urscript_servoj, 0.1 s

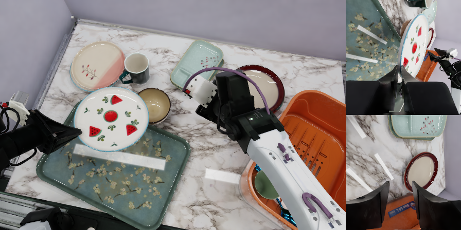R joints 29 107 88 -33 4 -46, 432 -95 144, 56 26 -78, 81 -34 47, 51. L joints 22 56 46 -40 37 -41, 256 289 184, 70 -34 -63, 45 -48 76, 7. Camera 141 -10 751, 35 8 -93, 21 -98 -1
servoj([0.5142, 1.8601, 1.5365, -0.5687, 0.0633, -0.8010]) # right
rq_move(107) # right
servoj([0.3924, 0.9779, 0.8111, -0.7018, 0.6430, -0.7210]) # left
rq_move(235) # left

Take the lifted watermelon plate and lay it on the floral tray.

servoj([0.4633, 2.0454, 1.5232, -0.3508, 0.2759, -0.6389]) # right
rq_move(106) # right
servoj([0.7165, 0.8749, 0.6830, -0.9411, 0.8077, -0.2985]) # left
rq_move(255) # left
